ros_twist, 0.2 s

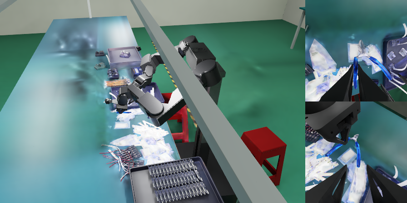R 465 -1 156, 64 38 -67, 62 -76 17, 48. L 509 88 134, 19 -21 -96, -3 -98 21, 10. Camera 436 1321 1048, -9 -82 -56, -99 11 0

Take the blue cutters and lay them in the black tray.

right_twist: {linear: {x: 0.002, y: -0.001, z: 0.003}, angular: {x: 0.00, y: 0.00, z: 0.00}}
right_gripper: {position: 0.047}
left_twist: {linear: {x: -0.003, y: -0.007, z: -0.001}, angular: {x: 0.00, y: 0.00, z: 0.00}}
left_gripper: {position: 0.000}
